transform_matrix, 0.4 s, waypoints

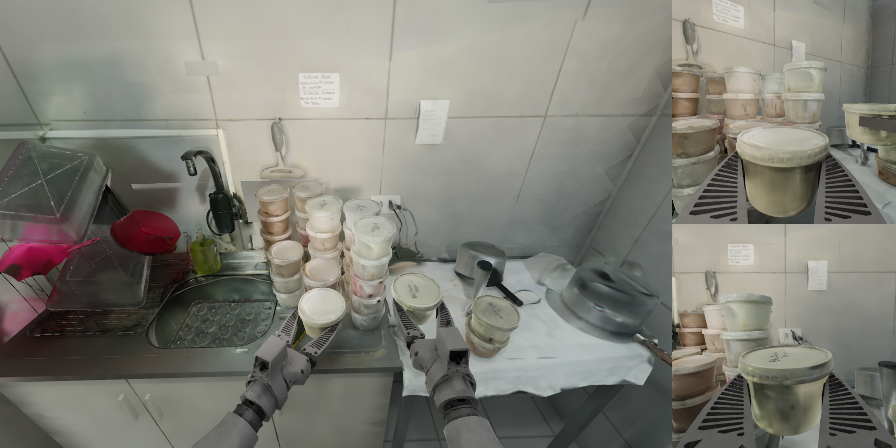R 376 -169 242, 100 4 0, 4 -100 0, 100. L 366 75 208, 89 -46 0, -46 -89 0, 102. Base. Camera -108 27 749, 87 0 -50, 0 -100 -1
right matrix: -0.001 0.037 0.999 0.376 -0.002 -0.999 0.037 -0.169 1.000 -0.002 0.002 0.242; gripper: 0.100
left matrix: 0.001 -0.456 0.890 0.366 -0.003 -0.890 -0.456 0.075 1.000 -0.002 -0.002 0.208; gripper: 0.102
base: 0.000 0.000 0.000

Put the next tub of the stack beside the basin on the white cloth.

right matrix: -0.002 0.039 0.999 0.376 -0.003 -0.999 0.039 -0.169 1.000 -0.003 0.002 0.243; gripper: 0.085
left matrix: 0.007 -0.467 0.884 0.366 -0.004 -0.884 -0.467 0.075 1.000 -0.001 -0.008 0.208; gripper: 0.085
base: 0.000 -0.020 0.000
